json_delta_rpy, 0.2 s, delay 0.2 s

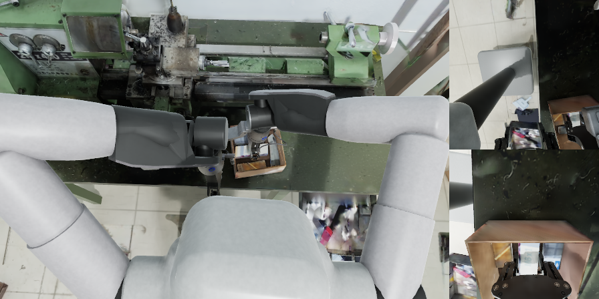R 368 -35 41, 0 0 -100, 99 14 0, 34. L 216 62 190, -16 -11 -98, 99 -5 -16, 54. Camera 61 39 971, 31 1 -95, 4 -100 0

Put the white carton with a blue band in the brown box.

{"right": {"position": {"x": -0.1, "y": 0.1, "z": -2.8}, "rotation": {"roll": 0.4, "pitch": 0.1, "yaw": 0.3}, "grip": 0.66}, "left": {"grip": 0.77}}
